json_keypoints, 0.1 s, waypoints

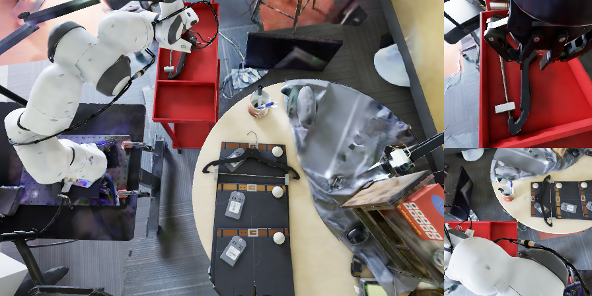R 380 565 34, 3 4 -100, 97 -22 2, 44. Camera 559 -212 1197, 0 24 -97, 100 0 0
{"arm": {"points": [376.3, 560.2, 154.3, 349.1, 572.3, 33.7, 411.5, 557.9, 35.2]}}

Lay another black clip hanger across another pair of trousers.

{"arm": {"points": [375.9, 573.6, 150.4, 347.3, 590.6, 30.7, 409.6, 575.1, 30.8]}}
